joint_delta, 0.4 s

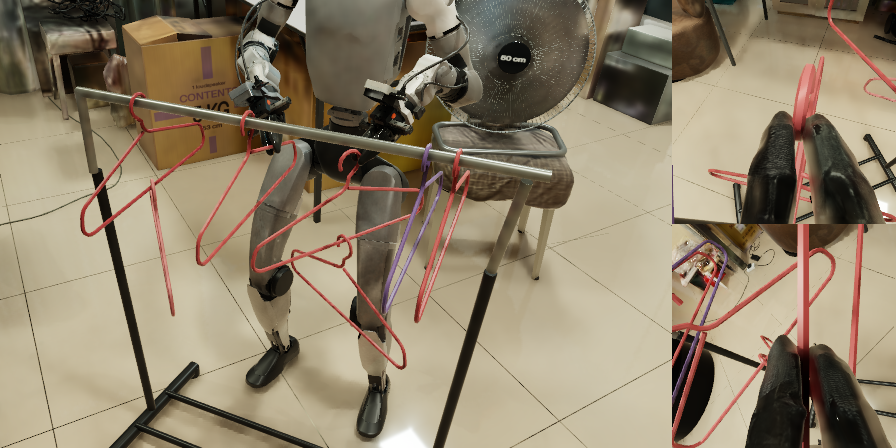R joints -5 -23 25 -16 71 29 -19, 302 -28 831, 71 54 -44, 24 -78 -57, 6. L joints 4 33 -1 -39 -33 56 3, 308 145 861, 85 -23 -47, -29 -96 -5, 6. Camera 1146 467 1317, -77 -33 -55, -42 91 5

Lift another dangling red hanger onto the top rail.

R501502504502495500500494 L395369717338292857699494
